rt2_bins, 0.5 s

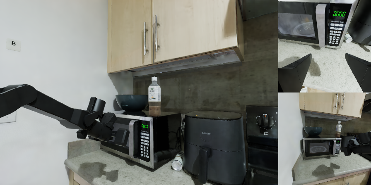R 503 46 196, 88 -6 -46, -7 -100 1, 74. Camera -20 -318 376, 90 44 5, 44 -90 0

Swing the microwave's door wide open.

0 206 142 89 124 98 122 62
